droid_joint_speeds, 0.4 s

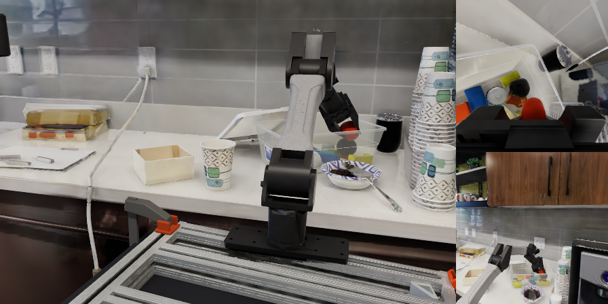R joints 0 146 131 -36 26 -23, 599 -94 93, 57 -45 -69, 5 -82 57, 37. Camera -630 -86 374, 92 27 -27, 29 -96 0

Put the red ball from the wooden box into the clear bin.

[-0.03, 0.11, -0.09, 0.14, 0.00, -0.02, 0.53]
